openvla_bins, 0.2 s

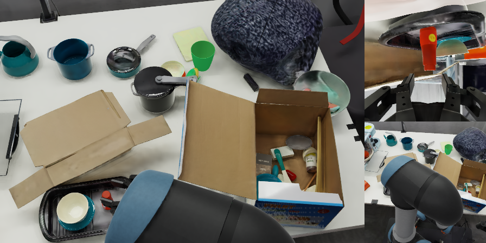R -174 177 1023, -89 -15 43, -39 74 -55, 45. Camera 1052, 0 -54 -84

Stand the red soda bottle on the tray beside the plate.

129 128 126 128 128 128 135
